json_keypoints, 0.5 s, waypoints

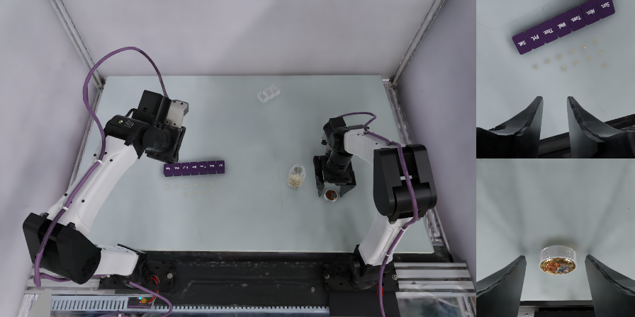R 261 -260 16, -2 0 -100, -1 -100 0, 62. L 281 209 197, 46 -16 -87, -33 -94 0, 24. Camera -177 14 963, 51 2 -86, 1 -100 -1
{"right": {"points": [263.8, -260.2, 135.9, 261.4, -219.3, 15.9, 260.3, -301.2, 15.9]}, "left": {"points": [225.9, 227.7, 301.8, 273.5, 187.7, 196.8, 288.2, 229.6, 196.9]}}

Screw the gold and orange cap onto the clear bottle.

{"right": {"points": [264.9, -260.0, 135.5, 263.6, -221.0, 15.6, 262.5, -298.9, 15.5]}, "left": {"points": [225.8, 227.8, 302.0, 273.3, 187.7, 197.0, 288.1, 229.8, 197.1]}}
